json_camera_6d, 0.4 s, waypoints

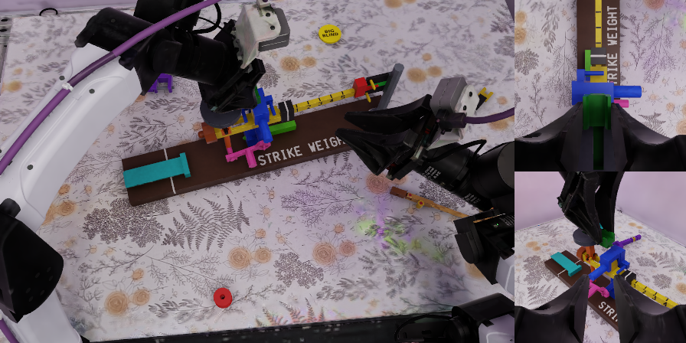R 124 -62 632, -85 -52 6, 50 -79 36, 26. L -12 -120 711, 73 8 68, 27 88 -38, 24. Camera 813, -1 -42 -91
{"right": {"position": [0.124, -0.062, 0.632], "rotation": [0.138, -0.342, -0.929, 0.502, -0.785, 0.364], "gripper": 0.026}, "left": {"position": [-0.012, -0.120, 0.711], "rotation": [0.631, -0.460, -0.625, 0.266, 0.885, -0.383], "gripper": 0.024}}

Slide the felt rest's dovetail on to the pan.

{"right": {"position": [0.124, -0.062, 0.632], "rotation": [0.138, -0.343, -0.929, 0.501, -0.785, 0.364], "gripper": 0.026}, "left": {"position": [-0.004, -0.121, 0.711], "rotation": [0.635, -0.468, -0.614, 0.267, 0.879, -0.394], "gripper": 0.000}}
